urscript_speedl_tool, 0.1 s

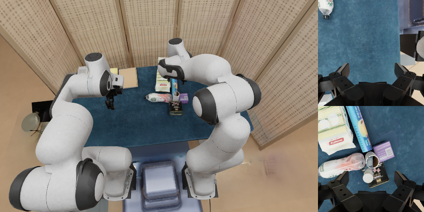R 110 906 726, 9 100 -1, 94 -9 -32, 85. L -254 817 519, 3 100 -1, 1 -1 -100, 85. Camera 1126, 0 86 51, 100 0 0

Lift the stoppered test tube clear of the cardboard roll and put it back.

speedl(in_tool([0.002, 0.001, -0.065, 0.00, 0.00, 0.00]), a=5) # right
rq_move(0) # right
speedl(in_tool([0.000, 0.000, 0.000, 0.00, 0.00, 0.00]), a=5) # left
rq_move(0) # left
